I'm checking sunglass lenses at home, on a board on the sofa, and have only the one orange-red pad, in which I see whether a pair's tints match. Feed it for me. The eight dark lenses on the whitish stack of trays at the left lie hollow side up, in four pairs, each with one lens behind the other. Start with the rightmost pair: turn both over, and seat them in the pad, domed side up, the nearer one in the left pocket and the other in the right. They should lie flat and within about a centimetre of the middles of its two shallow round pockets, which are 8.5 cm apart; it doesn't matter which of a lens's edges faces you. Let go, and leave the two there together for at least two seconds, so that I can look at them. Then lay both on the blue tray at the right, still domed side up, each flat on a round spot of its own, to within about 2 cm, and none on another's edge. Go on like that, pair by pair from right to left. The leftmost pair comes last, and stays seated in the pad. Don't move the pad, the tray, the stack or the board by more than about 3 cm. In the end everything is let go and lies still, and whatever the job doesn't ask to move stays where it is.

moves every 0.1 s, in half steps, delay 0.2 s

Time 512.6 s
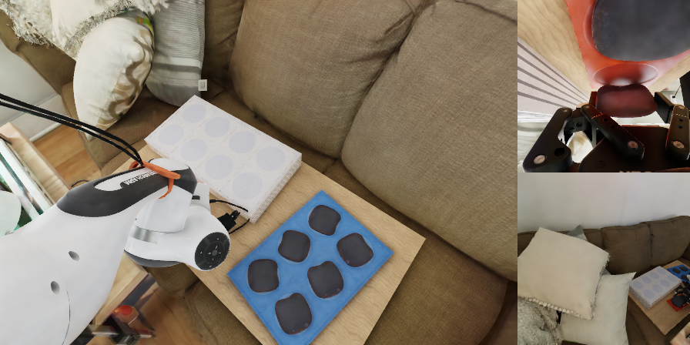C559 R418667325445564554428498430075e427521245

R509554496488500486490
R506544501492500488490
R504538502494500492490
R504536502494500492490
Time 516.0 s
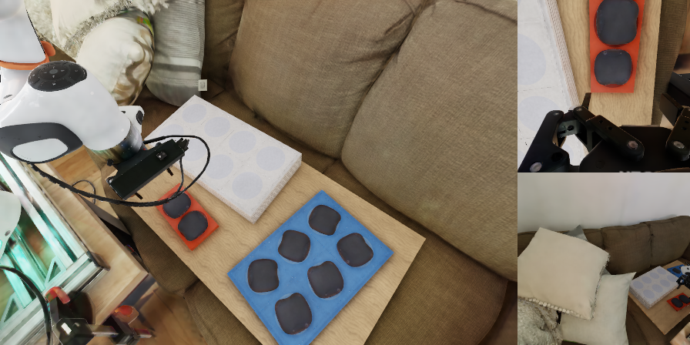C559 R417644325497600499428497430087e419477319

R513496498498502494500
R509498499
hold
hold
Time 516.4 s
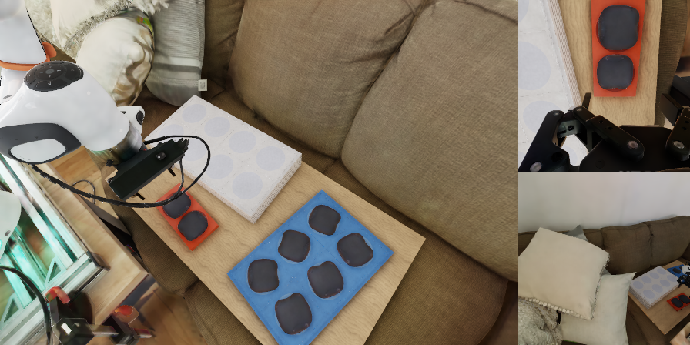C559 R419644324500600499427499431087e418477320

hold
hold
hold
hold
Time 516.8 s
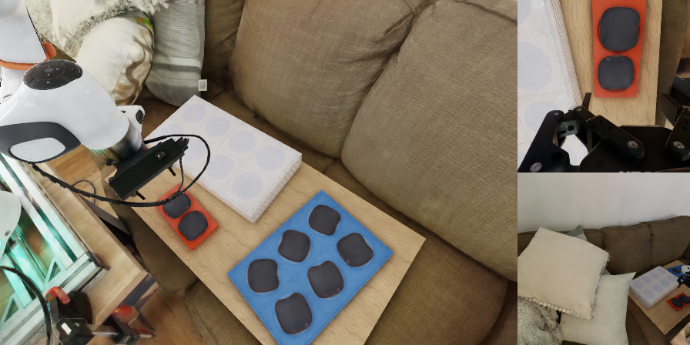C559 R419643324501600498427499431087e418477320

hold
hold
hold
hold
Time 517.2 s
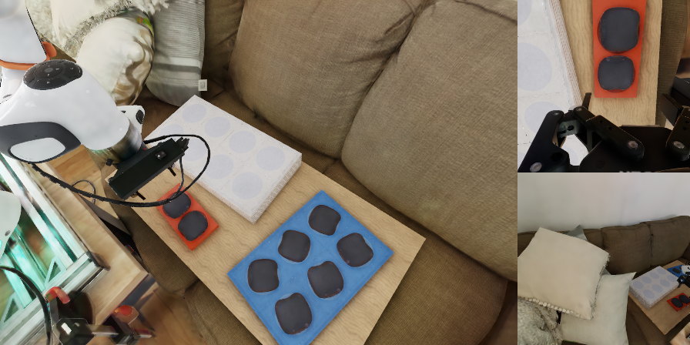C559 R420643324501600498427499431087e418477320

hold
hold
hold
hold
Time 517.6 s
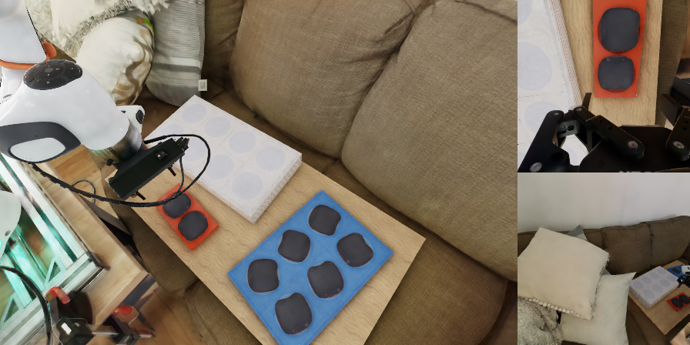C559 R420643324501600498428499431087e418477320

hold
hold
hold
hold
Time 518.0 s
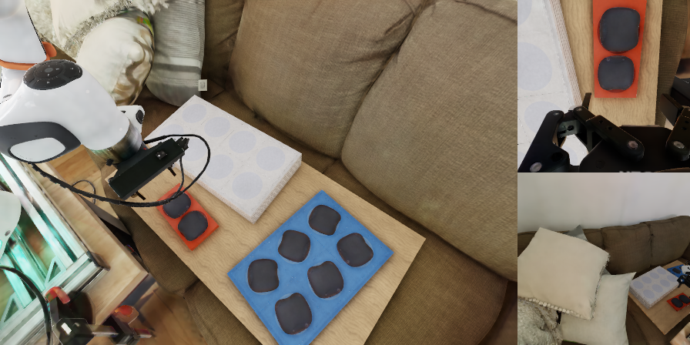C559 R420643324501600498428499431087e418477320

done
